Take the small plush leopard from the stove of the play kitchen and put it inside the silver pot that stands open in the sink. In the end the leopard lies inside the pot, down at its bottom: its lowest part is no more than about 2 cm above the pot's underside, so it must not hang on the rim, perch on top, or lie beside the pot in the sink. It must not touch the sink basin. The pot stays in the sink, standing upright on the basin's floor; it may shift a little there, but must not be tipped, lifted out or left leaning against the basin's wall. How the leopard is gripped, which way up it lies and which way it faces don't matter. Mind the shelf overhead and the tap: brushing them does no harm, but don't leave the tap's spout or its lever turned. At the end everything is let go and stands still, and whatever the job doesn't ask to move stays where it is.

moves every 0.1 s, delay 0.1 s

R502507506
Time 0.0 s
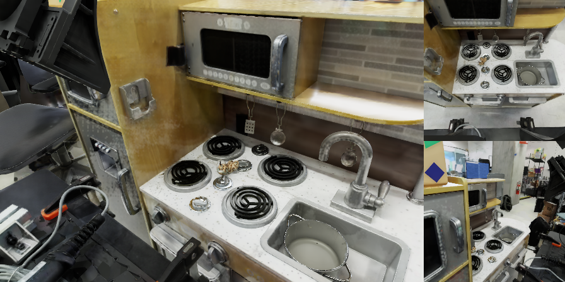C532 R461529334547568556577500436073

R505515512501501499500
R508526521
R510539527500501500500
R510542526499502501500
R511542526500503500500
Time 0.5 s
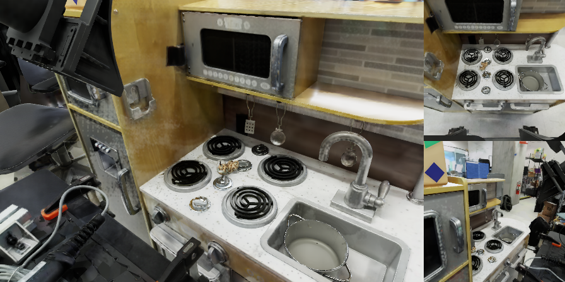C532 R463534339548566558577499437073

R512539527502503498500
R513539530503503498500
R511533525502503499500
R512533525502503499500
R512534526502503498500
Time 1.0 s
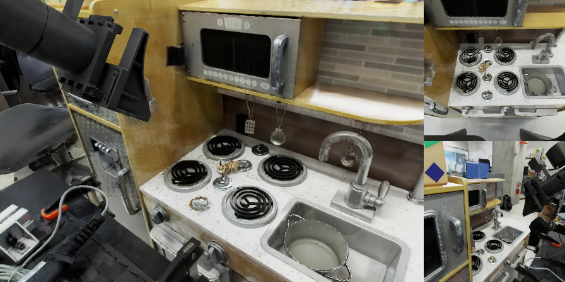C532 R467547349550564558576499436073

R512540529502503498500
R508537522
R508538521500503499500
R509536523501503499500
R511540528502503498500
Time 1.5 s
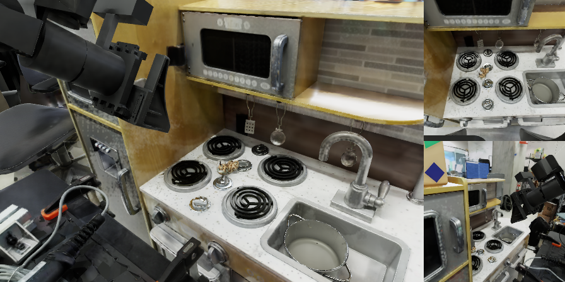C532 R472558359553561559575499434073

R508536522
R509534522501503499500
R511530525503503498500
R513533531503503498500
R510528526503503498500
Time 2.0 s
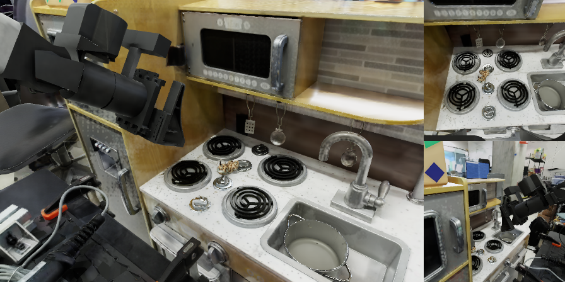C532 R476571367554560558574498433073

R510527526503503498500
R511526528503503497500
R514530533504503497500
R510528526503502498500
R509531523502502499500
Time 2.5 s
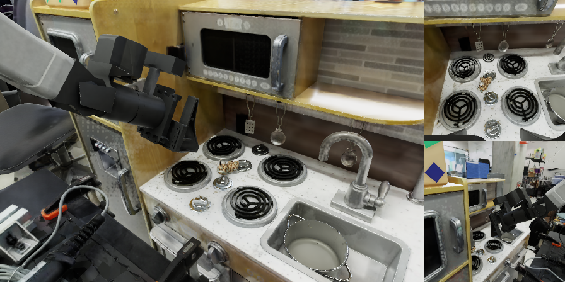C532 R481581378557557559573498431073

R510532524502503499500
R513534531502503498500
R508531524501502499500
R507533522501502499500
R508534522
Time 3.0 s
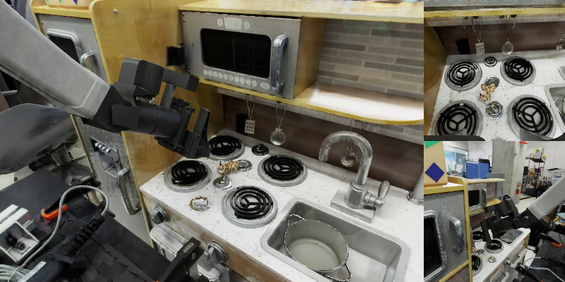C532 R486592388559554559572498430073

R511536526501503499500
R507534520
R503532515
R502529512
R502526512
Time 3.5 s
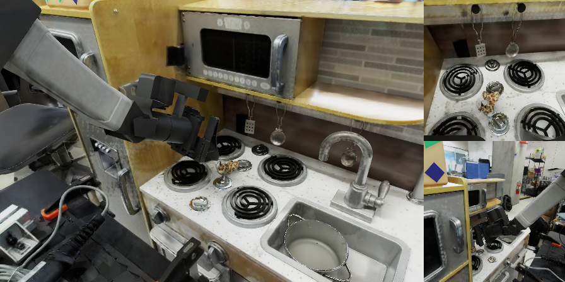C532 R491600397561551560570499429073

R500527508
R498528504497501502500
R495529500496501502500
R495529499496501503500
R495528500496501503500
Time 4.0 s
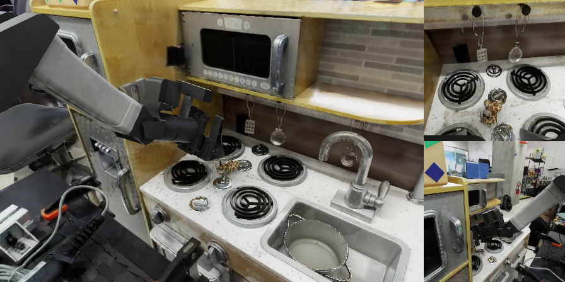C532 R494602401562549561570499429073

R496526502496501503500
R496527501496501503500
R494527498495501503500
R492528495494500503500
R491527493494500504500
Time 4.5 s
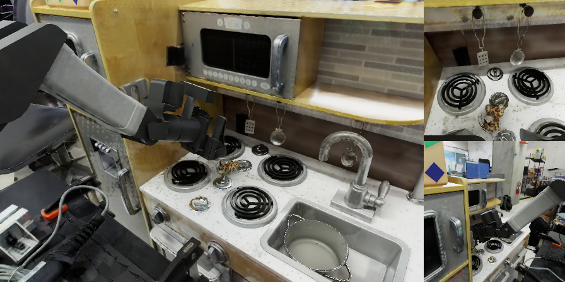C532 R495603404563548561570500428073

R491526493494500504500
R491525493494500503500
R491525494495500503500
R492523494495500503500
R494517494496501502500
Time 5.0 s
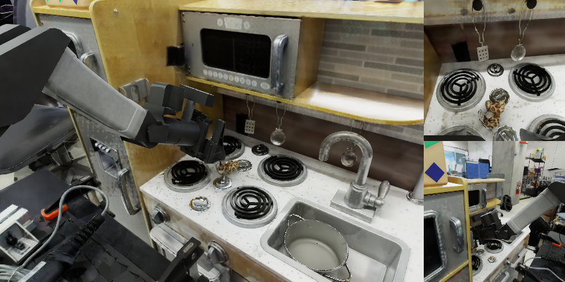C532 R494607404562550560570499429073

R498507496
R501499499
R502496501
R502496501
R501496501
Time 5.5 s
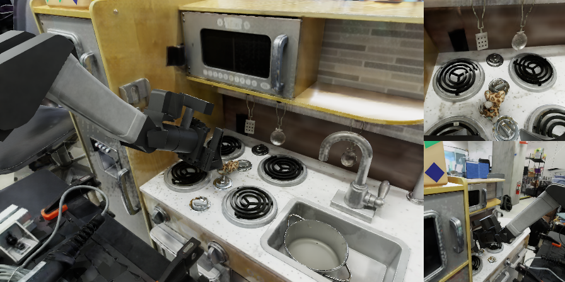C532 R492611402562553558569498428073

R501496501
R501496501
R501496501
R501496501
R501497501
R501496501
R501496501
R501497501
R500497501
R500498501
hold
R506503505501499500500
R511507511501498499500
R520515519502497498500
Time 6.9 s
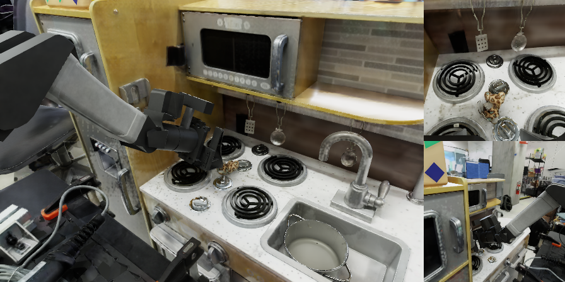C532 R493610403562552559569498428073

R524526522502496498500
R516533511499496500500
R514540503496496501500
R513538501495496502500
R514532506497496501500
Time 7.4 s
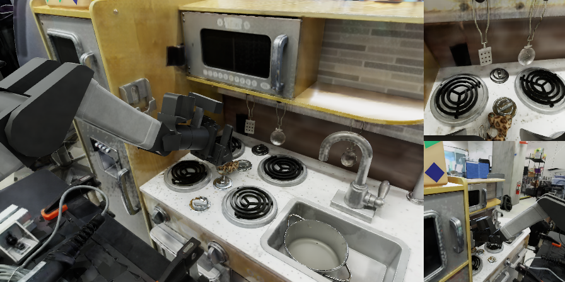C532 R500613412563545563571500429073

R509528503496496501500
R506529499495497502500
R503531497494498502500
R503532496494498503500
R503532494494498503500
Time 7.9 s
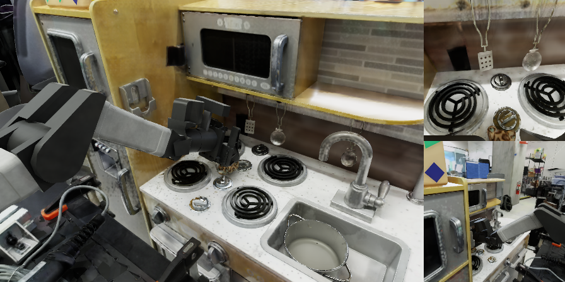C532 R504616417563542565572501431073

R502532493494498503500
R503531492494499503500
R503531492494499503500
R502529491494499503500
R501527490494499503495
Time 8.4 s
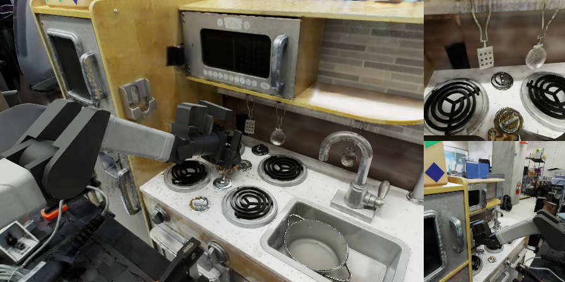C532 R505620418562542566572501431073

R500525489494499503495
R500522490494499503490
R500521490495499502490
R501520490495499502495
R500520491495499502490
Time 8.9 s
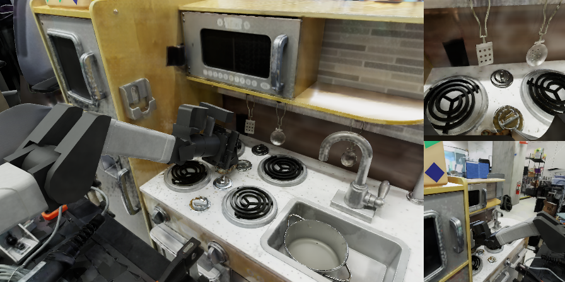C532 R505622418562544565572500431055

R499516493496499502490
R499508496498499501490
R498500500499499500490
R499497502500499500490
R499497502501500500490
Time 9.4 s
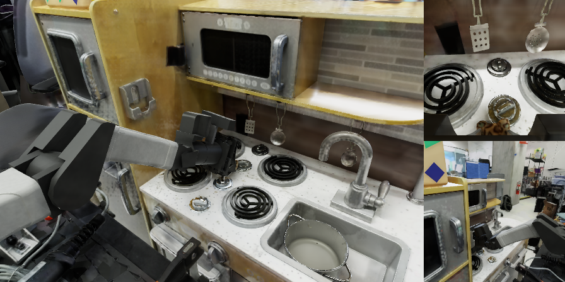C532 R506627415560548564573499432032

R500497502501500500490
R500497502501500500490
R500497502501500500490
R500497502501500500495
R500497501501500500495
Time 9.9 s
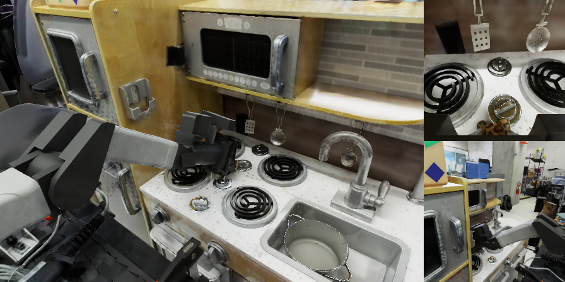C532 R505627415560548564573499432030

R500497501501500500495
R500497501501500500505
R500497501
R500497501
R500497501
R501497501
R501497501
R501496501
R501496501
R501496501
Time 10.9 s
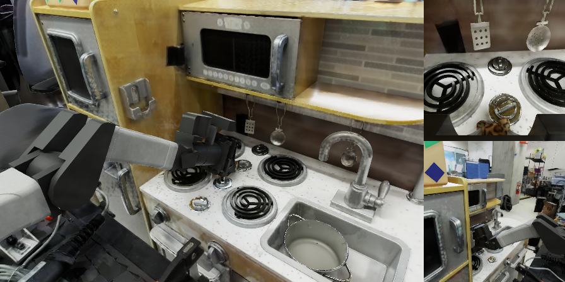C532 R505628415560548564573499432030

R501496501
R501496501
R501496501
R501496501
R501496501
R501496501
R501497501
R501497501
R501497501
R501497501
R501497501
R501497501
R500497501
R501497501
R501498501
R502490503501500499500
R504483506502500498500
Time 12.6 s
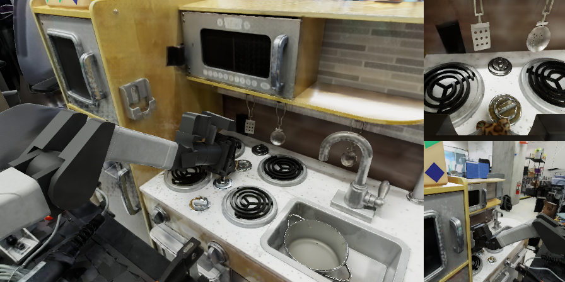C532 R505627415560548564573499432030

R506470510504500497500
R508459513506500496500
R507446508505501496500
R505437503503502498500
R508441482500504500500
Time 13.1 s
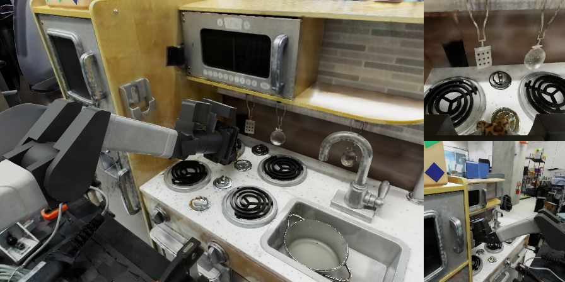C532 R507617417561546565573500432030

R512449466498506502500
R516474453496507504500
R521495450496507504500
R520511450495506505500
R510520466496503504500
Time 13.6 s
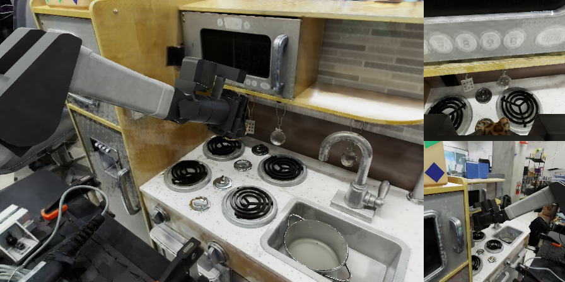C532 R513594405564547560568500427030

R507518470496502503500
R509511471498502502500
R512505467498502502500
R510499478
R517499474500503500500
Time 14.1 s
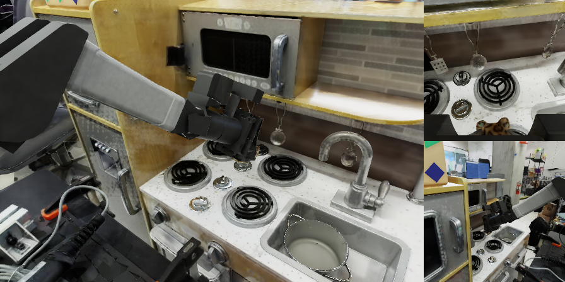C532 R517600391563555554565500424030

R518503469499503500500
R517509463498503501500
R512510473
R513511472497501501500
R514511472497501500500
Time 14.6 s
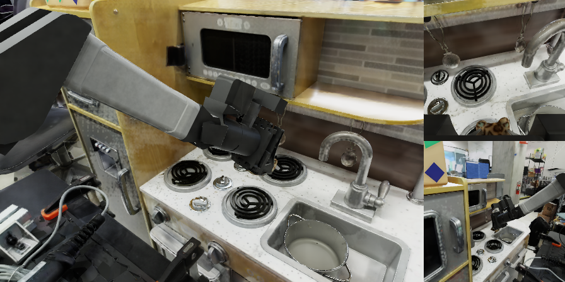C532 R524600378565558549559501419030

R515515465496502501500
R509513474497501501500
R513515471497501501500
R514516470497501502500
R514520467496501502500
